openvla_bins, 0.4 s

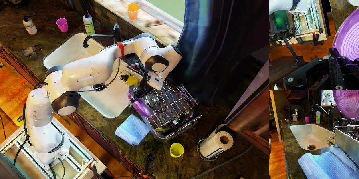R -6 55 1176, -54 66 52, 65 -7 76, 3. Camera 1409, 1 -46 -89

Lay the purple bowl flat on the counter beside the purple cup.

127 128 129 128 128 127 0
